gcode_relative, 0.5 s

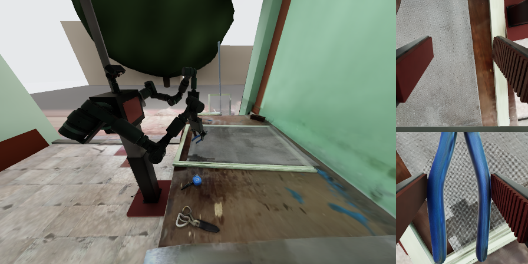R 542 -110 184, 15 36 -92, 80 -59 -10, 61. L 493 66 294, -4 -16 -99, -98 22 0, 60. Camera 521 -876 674, 1 87 -50, 100 -2 0

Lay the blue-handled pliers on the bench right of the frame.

T1 G91 G1 X75.7 Y-278.4 Z-99.1 A-2.0 B-2.7 C-41.4 S44.7
T2 G91 G1 X0.0 Y0.0 Z0.0 A0.0 B0.0 C0.0 S62.3
